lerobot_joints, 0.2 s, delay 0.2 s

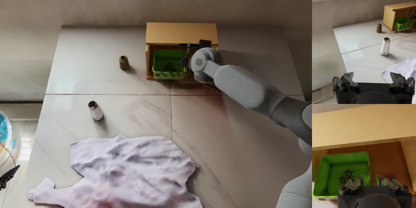R joints 31 58 -79 70 137 -23 39, 749 -143 81, 58 10 -81, -2 -99 -14, 32. L joints 134 -48 -112 -122 -52 33 50, 299 444 208, 74 -34 -58, -41 -91 1, 89. Camera 127 -9 936, 45 0 -89, 0 -100 0
{"right_j1.pos": 31.5, "right_j2.pos": 58.2, "right_j3.pos": -79.2, "right_j4.pos": 70.3, "right_j5.pos": 137.5, "right_j6.pos": -22.8, "right_j7.pos": 39.0, "right_grip.pos": 36, "left_j1.pos": 134.2, "left_j2.pos": -47.6, "left_j3.pos": -111.6, "left_j4.pos": -122.0, "left_j5.pos": -51.6, "left_j6.pos": 33.3, "left_j7.pos": 49.9, "left_grip.pos": 100}

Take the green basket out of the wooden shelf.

{"right_j1.pos": 28.3, "right_j2.pos": 62.2, "right_j3.pos": -80.0, "right_j4.pos": 62.5, "right_j5.pos": 135.6, "right_j6.pos": -23.4, "right_j7.pos": 34.8, "right_grip.pos": 31, "left_j1.pos": 134.2, "left_j2.pos": -47.6, "left_j3.pos": -111.6, "left_j4.pos": -122.0, "left_j5.pos": -51.6, "left_j6.pos": 33.3, "left_j7.pos": 49.9, "left_grip.pos": 100}
